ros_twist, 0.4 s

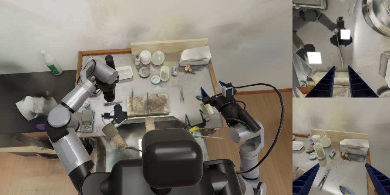R 439 -317 206, 94 25 -23, 26 -97 1, 103. L 468 202 81, 0 6 -100, 100 4 0, 29. Camera 7 42 1067, 41 -3 -91, -7 -100 0

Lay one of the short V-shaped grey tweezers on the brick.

right_twist: {linear: {x: 0.000, y: 0.000, z: 0.000}, angular: {x: 0.00, y: 0.00, z: 0.00}}
right_gripper: {position: 0.103}
left_twist: {linear: {x: -0.001, y: 0.007, z: -0.052}, angular: {x: -0.03, y: -0.01, z: 0.09}}
left_gripper: {position: 0.030}
